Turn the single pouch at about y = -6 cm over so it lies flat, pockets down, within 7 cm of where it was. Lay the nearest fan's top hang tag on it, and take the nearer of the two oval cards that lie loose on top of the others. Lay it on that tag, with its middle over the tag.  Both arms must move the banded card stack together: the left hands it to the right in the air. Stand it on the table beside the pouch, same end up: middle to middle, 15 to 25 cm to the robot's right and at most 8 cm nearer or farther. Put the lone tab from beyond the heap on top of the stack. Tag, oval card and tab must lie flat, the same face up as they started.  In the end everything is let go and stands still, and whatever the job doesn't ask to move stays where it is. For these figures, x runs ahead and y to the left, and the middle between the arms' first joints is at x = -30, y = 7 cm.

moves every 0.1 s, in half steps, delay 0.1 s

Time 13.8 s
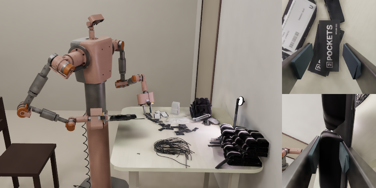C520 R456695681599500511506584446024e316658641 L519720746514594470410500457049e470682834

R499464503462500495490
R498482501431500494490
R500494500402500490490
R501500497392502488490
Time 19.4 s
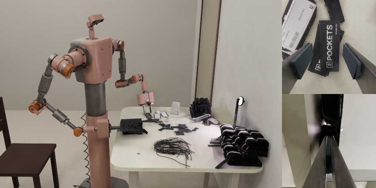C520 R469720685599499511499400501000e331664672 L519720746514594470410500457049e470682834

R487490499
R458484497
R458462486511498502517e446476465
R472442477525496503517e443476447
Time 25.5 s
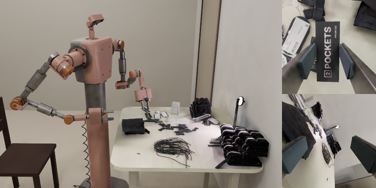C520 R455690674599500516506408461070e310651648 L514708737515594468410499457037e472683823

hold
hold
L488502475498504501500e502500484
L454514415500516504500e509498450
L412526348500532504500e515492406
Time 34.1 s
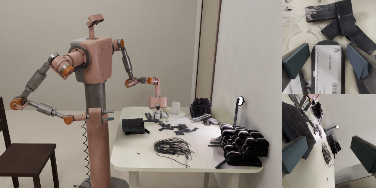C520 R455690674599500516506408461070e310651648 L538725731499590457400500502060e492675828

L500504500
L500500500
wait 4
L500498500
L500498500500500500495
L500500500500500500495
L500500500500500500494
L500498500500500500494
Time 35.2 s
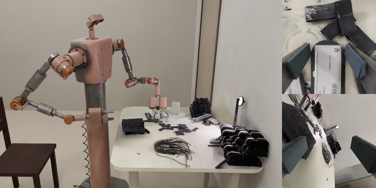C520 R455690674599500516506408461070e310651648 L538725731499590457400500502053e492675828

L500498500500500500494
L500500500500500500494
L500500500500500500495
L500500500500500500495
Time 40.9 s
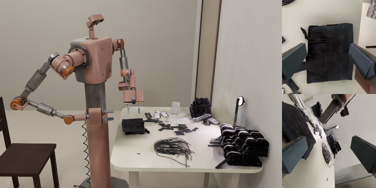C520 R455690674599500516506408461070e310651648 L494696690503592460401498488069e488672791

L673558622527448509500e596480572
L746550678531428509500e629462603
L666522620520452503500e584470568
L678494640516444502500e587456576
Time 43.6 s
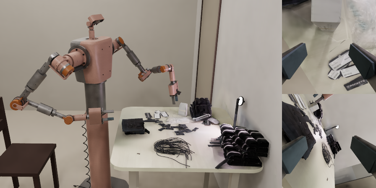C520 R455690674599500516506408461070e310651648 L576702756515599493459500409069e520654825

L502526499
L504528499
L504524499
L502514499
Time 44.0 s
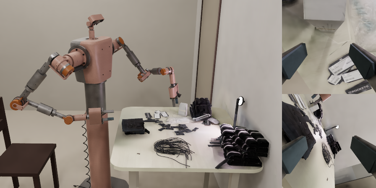C520 R455690674599500516506408461070e310651648 L577707756515599493459500409069e519655825

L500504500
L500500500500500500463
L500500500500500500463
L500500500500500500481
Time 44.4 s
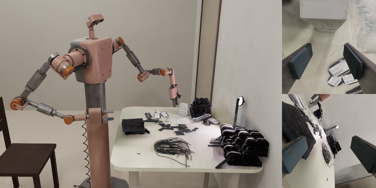C520 R455690674599500516506408461070e310651648 L577707756515599493459500409037e519655825

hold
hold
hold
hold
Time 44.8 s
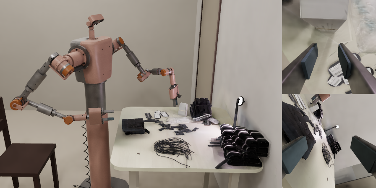C520 R455690674599500516506408461070e310651648 L577707756515599493459500409033e519655825

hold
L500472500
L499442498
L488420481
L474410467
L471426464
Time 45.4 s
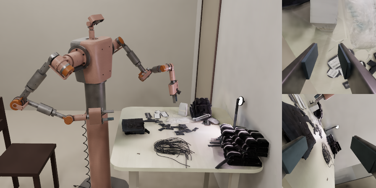C520 R455690674599500516506408461070e310651648 L574694753515599494460500409033e522652822

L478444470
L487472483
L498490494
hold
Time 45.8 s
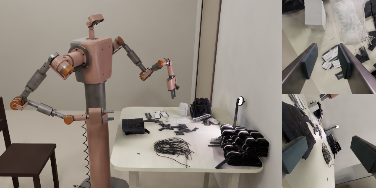C520 R455690674599500516506408461070e310651648 L571687749515599493459500409033e524650818

hold
L511504502500500500515
L522508502500500500515
L527510503
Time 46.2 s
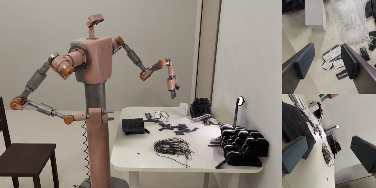C520 R455690674599500516506408461070e310651648 L574688749515599493458500409047e524649818

L527508503
L522506502
L522508502499500498515
L522508502499502498515
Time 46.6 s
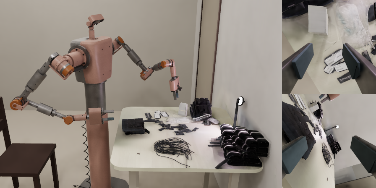C520 R455690674599500516506408461070e310651648 L578689750515599493458500409058e525648818

L522508502502502499505
L520508503
L518508502
L517506500
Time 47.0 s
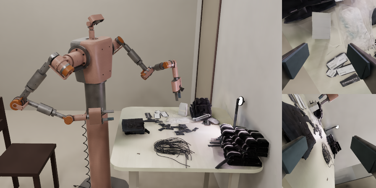C520 R455690674599500516506408461070e310651648 L582691750516599493458501409063e526647818

L515506501
L513506501
L511504500
L511504500500500500507
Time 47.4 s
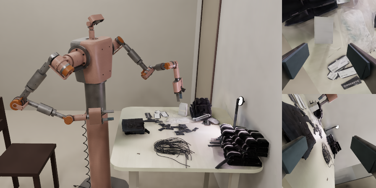C520 R455690674599500516506408461070e310651648 L585692751516599494458501409065e527646817

L508504499500500500507
L509504501
L508504499
L506504500
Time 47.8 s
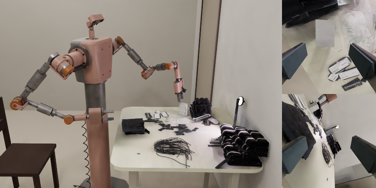C520 R455690674599500516506408461070e310651648 L586693751516599494458501409069e527646817

L506504500
L506502500
L506502500
L504502500
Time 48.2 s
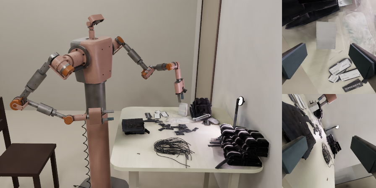C520 R455690674599500516506408461070e310651648 L587694751516599494458501409069e527645817

L504502500
L504502500
L504502500
L504502499
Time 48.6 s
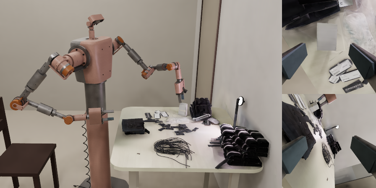C520 R455690674599500516506408461070e310651648 L588695751516599494458501409069e527645817

L506502498
L506502500
L504502500
L504502500
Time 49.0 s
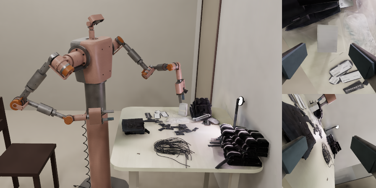C520 R455690674599500516506408461070e310651648 L589695751516599494458501409069e528645816

L504502500
hold
hold
hold
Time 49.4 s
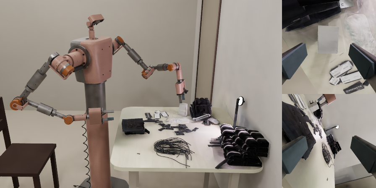C520 R455690674599500516506408461070e310651648 L589696751516599494458501409069e528645816

hold
L503510497
L507522495498500501500
L509528495
L506522498
L504522499
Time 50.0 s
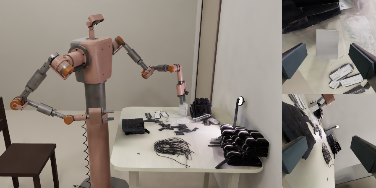C520 R455690674599500516506408461070e310651648 L591700750516598492458500409069e527645815

L503526497
L503528497
L504528499
L504530499
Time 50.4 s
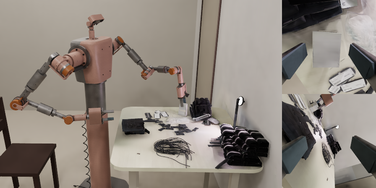C520 R455690674599500516506408461070e310651648 L592704749516598492458500409069e526646815

L504526499
L501514497
L500504500
L500500500500502500463
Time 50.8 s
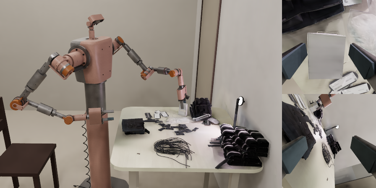C520 R455690674599500516506408461070e310651648 L593707749515599492458500409069e526647814

L500500500500500500463
L500500500500500500481
L500500500500500500492
L500500500500500500492
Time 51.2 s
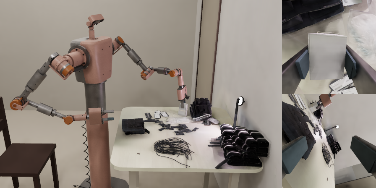C520 R455690674599500516506408461070e310651648 L593707749516598492457500410042e526646814

L500502500500500500492
L498472501
L497442499
L482420486
L469410475
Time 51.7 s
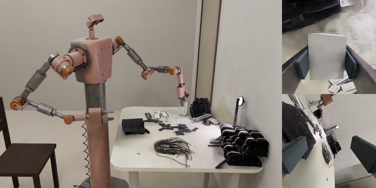C520 R455690674599500516506408461070e310651648 L591699749515599493458500409042e527645814

L467424474
L472442477
L485472489
L496490495
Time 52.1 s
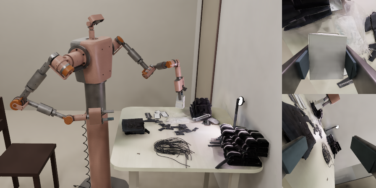C520 R455690674599500516506408461070e310651648 L585687744515599492457499410042e529643812

hold
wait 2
L497500497e499502498
L488502490500494500490e498502494
L475506480501488502490e494504485
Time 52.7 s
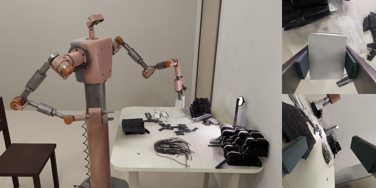C520 R455690674599500516506408461070e310651648 L584687743515599493459500409042e528643810

L463508469501486504490e493506475
L453508460501482504490e490506469
L443508453501478504490e488508464
L435508448501476504490e486508458
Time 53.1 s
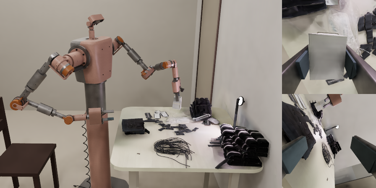C520 R455690674599500516506408461070e310651648 L575688736514599496474500404042e527644805

L430506446501474504490e483508455
L426504447503472501490e482508453
L424502448503470501490e481506451
L424498448502472499490e479506450
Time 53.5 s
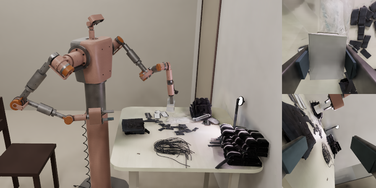C520 R455690674599500516506408461070e310651648 L561689726513599500496501400042e523645796

L425496450501472497490e480504452
L427494455501472497490e478504455
L433492459501474497490e479502457
L441490463500478496490e481502460
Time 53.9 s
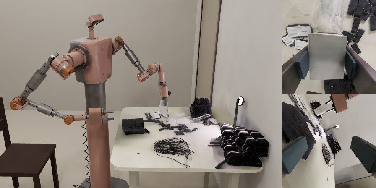C520 R455690674599500516506408461070e310651648 L547688717514599504519502402041e519646788

L447492469499480496490e483500468
L457492476499484496490e486500473
L469494482499490498490e488500479
L483496489499494498490e492500486
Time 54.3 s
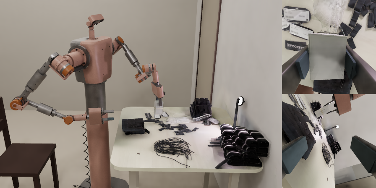C520 R455690674599500516506408461070e310651648 L538686712516599506531500405041e517646782

L492498497e498500494
hold
hold
hold
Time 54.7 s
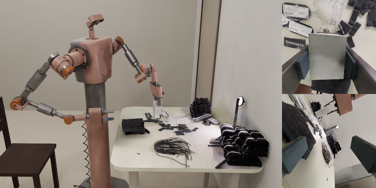C520 R455690674599500516506408461070e311652648 L537686711516599506532500405041e516646781

hold
R509502501504500500500e507508502
R532510500514502503500e522526502
R563518504526506507500e546548502
R596524510538506511500e569570501
R619524521551504515500e592582501
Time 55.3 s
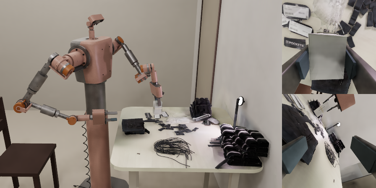C520 R466694675599503513510418444070e319660648 L537686711516599506532500405041e516646781

R637518533558504516500e614588497
R647508549560502518500e633586494
R649500565561496519500e646578491
R643490578557492521500e655566490
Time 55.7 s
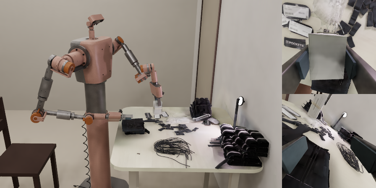C520 R495698683598512515519451415070e343675647 L537686711516599506532500405041e516646781

R633482584556492523500e656552487
R616474584543490522500e651536485
R594470577531490520500e636522486
R573474568526492518500e615510488
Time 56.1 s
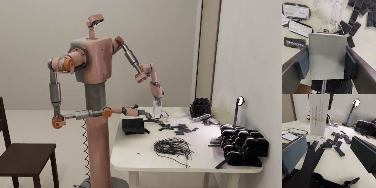C520 R518695700594522526529489405070e371684645 L537686711516599506532500405041e516646781

R552478553518494513500e588504490
R529486532510496509500e554500494
R511494513e521500498
R503498503
